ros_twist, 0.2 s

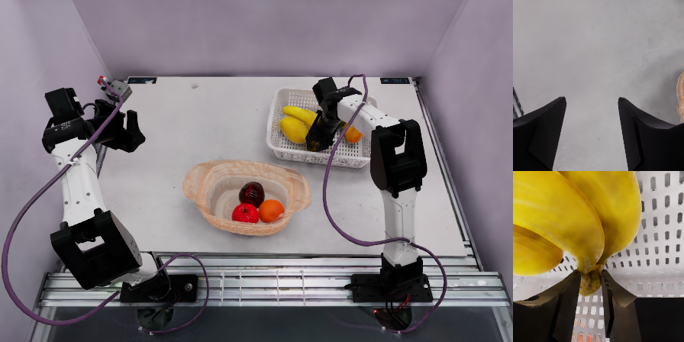R 433 -135 45, 25 10 -96, -42 -88 -21, 23. L 340 369 240, 74 -34 -59, -41 -91 0, 59. Camera -204 30 933, 52 2 -85, 0 -100 -2

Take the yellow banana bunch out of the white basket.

right_twist: {linear: {x: -0.032, y: 0.000, z: 0.170}, angular: {x: -0.04, y: 0.03, z: -0.04}}
right_gripper: {position: 0.000}
left_twist: {linear: {x: 0.000, y: 0.000, z: 0.000}, angular: {x: 0.00, y: 0.00, z: 0.00}}
left_gripper: {position: 0.059}
